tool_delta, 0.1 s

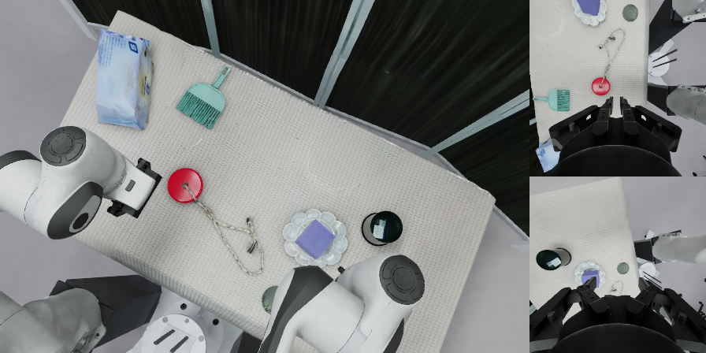R 142 975 -62, -15 98 -14, -67 -20 -72, 85. L -267 1005 152, 11 99 -8, -48 -2 -88, 16. Camera 1271, 0 98 19, 100 0 0

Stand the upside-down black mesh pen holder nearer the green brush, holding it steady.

R509479507483496516500 L534477524498509501501
